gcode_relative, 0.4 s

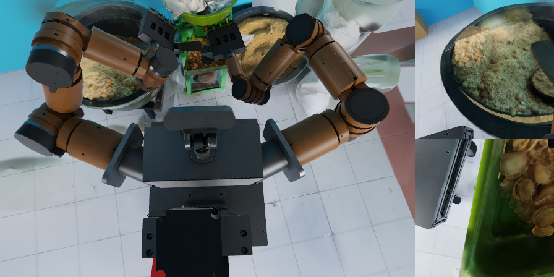R 431 -52 609, 0 11 -99, -91 40 5, 11, tips -94 -82 140, -88 -100 137, -53 -103 134, -37 -90 42, -19 -109 35. L 431 193 664, -3 48 -88, 91 38 18, 25, tips -94 78 145, -101 119 144, -61 115 141, -37 91 42, -18 109 36. Camera -221 -20 1591, 25 0 -97, -3 -100 -1

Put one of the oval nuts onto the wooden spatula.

T1 G91 G1 X0.5 Y-0.8 Z6.9 A0.4 B-0.8 C-0.1 S10.1
T2 G91 G1 X0.0 Y0.0 Z0.0 A0.0 B0.0 C0.0 S23.0
